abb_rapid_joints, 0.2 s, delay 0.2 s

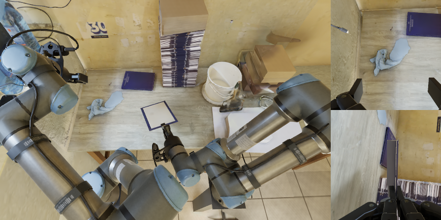R joints 24 -54 -153 -76 23 12, 273 6 201, 87 29 -39, 35 15 92, 3. L joints -44 -53 -111 -84 71 41, 372 371 419, 49 2 -87, 1 -100 -2, 87. Camera -132 14 1024, 51 -2 -86, -2 -100 1
T_ROB_R: MoveAbsJ [24.4,-54.4,-153.2,-76.2,23.5,12.4], vmax, fine, tool0;
T_ROB_R: g_MoveTo 3.3;
T_ROB_L: MoveAbsJ [-44.4,-52.7,-110.5,-83.9,70.6,40.8], vmax, fine, tool0;
T_ROB_L: g_MoveTo 87.2;

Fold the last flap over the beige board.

T_ROB_R: MoveAbsJ [12.7,-69.5,-145.8,-52.7,29.9,-5.5], vmax, fine, tool0;
T_ROB_R: g_MoveTo 0.0;
T_ROB_L: g_MoveTo 87.0;
